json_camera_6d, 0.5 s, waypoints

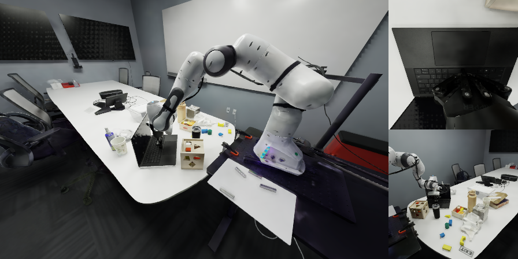R -251 131 862, -2 84 54, 8 54 -84, 0. Camera 610, 3 -84 -54
{"arm": {"position": [-0.251, 0.131, 0.862], "rotation": [0.997, -0.021, 0.076, 0.076, 0.540, -0.839], "gripper": 0.000}}

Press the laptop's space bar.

{"arm": {"position": [-0.253, 0.136, 0.864], "rotation": [0.997, -0.021, 0.075, 0.074, 0.537, -0.840], "gripper": 0.000}}
